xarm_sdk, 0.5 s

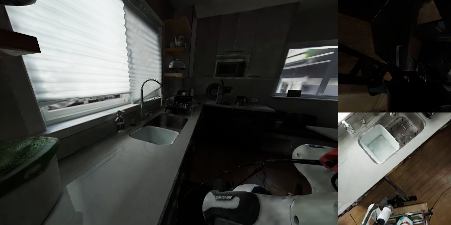R 273 47 -163, 38 -44 -81, 52 -62 58, 59. Camera 138 549 433, 76 -58 -29, -60 -80 3
arm.set_servo_cartesian([272.8, 47.1, -162.7, 144.4, -0.7, 40.3])
arm.set_gripper_position(593)

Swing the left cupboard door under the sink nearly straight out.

arm.set_servo_cartesian([259.0, 44.0, -145.6, 146.8, 0.1, 39.4])
arm.set_gripper_position(849)
